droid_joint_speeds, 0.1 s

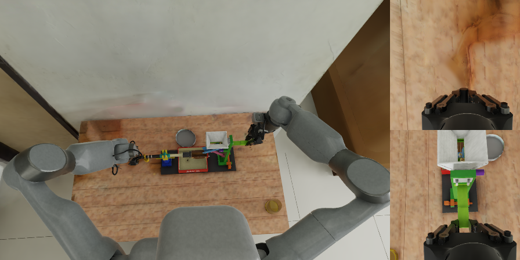R joints 69 39 -117 89 49 -15 -63, 493 -275 216, 0 25 -97, 100 1 0, 20. L joints 119 59 -47 -103 119 -21 -16, 487 248 86, 23 0 -97, 97 3 23, 16. Camera 48 -18 1272, 44 -2 -90, -4 -100 0

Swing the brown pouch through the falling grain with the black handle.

[0.00, 0.00, 0.00, 0.00, 0.00, 0.00, 0.00, 1.00, 0.00, 0.00, 0.00, 0.00, 0.00, 0.00, 0.00, 1.00]
